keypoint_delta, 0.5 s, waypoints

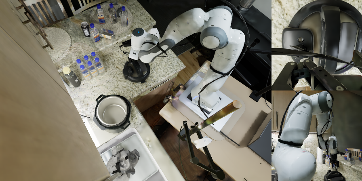R 4 1099 717, -2 100 5, 90 0 43, 73. Camera 1454, 0 92 40, 100 0 0

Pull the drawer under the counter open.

R549508390490500547499478568
